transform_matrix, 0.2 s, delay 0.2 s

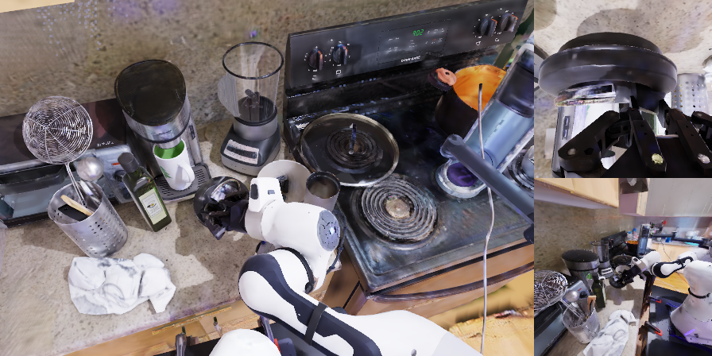R 445 -63 116, 65 55 -53, -65 76 -2, 28. Camera -12 -60 832, 57 -18 -80, -31 -95 0
matrix: -0.389 -0.652 0.651 0.445 -0.356 0.758 0.546 -0.063 -0.850 -0.019 -0.527 0.116; gripper: 0.028

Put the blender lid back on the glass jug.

matrix: -0.440 -0.584 0.682 0.460 -0.318 0.812 0.489 -0.096 -0.840 -0.002 -0.543 0.231; gripper: 0.000
